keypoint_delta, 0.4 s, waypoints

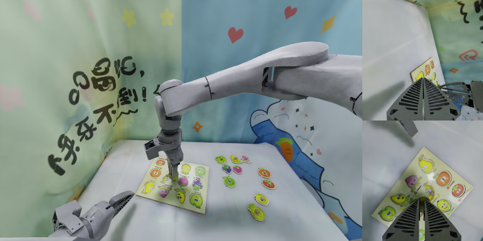R -40 518 368, 0 100 0, -40 -1 92, 11. L -196 515 275, 34 50 80, 35 -85 39, 0. Base. Camera 584, 0 54 84, 100 0 0

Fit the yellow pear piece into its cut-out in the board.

R433507481491499498509500493 L500500500500500500500500500 B500500500
